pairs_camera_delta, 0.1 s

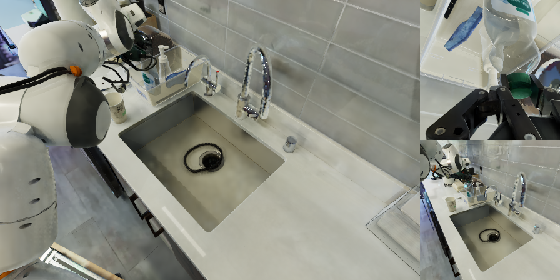R -267 -364 990, 16 7 98, -96 -21 17, 29. Camera 762, 0 -63 -77

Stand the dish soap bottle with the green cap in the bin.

position x=+0 y=+0 z=+1 rotation rx=-0.2 ry=+0.0 rz=+0.0 grip=-24
